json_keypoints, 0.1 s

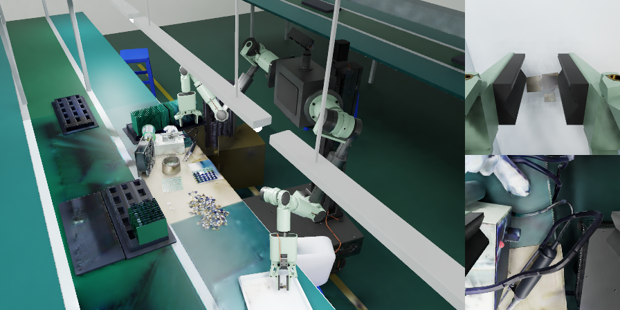R 402 -461 104, -1 -2 -100, -100 0 1, 75. L 357 686 33, 14 42 -90, 91 -41 -5, 24. Camera 867 1535 1282, -28 -78 -56, -94 34 0
{"right": {"points": [403.7, -458.9, 224.0, 450.2, -461.4, 103.5, 354.8, -461.2, 104.5]}, "left": {"points": [339.9, 635.2, 140.8, 377.1, 677.0, 32.4, 337.2, 694.7, 34.4]}}

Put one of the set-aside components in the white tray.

{"right": {"points": [403.7, -458.8, 223.7, 450.1, -461.3, 103.2, 354.7, -461.0, 104.3]}, "left": {"points": [338.9, 635.2, 139.5, 380.8, 674.8, 30.9, 331.5, 696.7, 33.3]}}
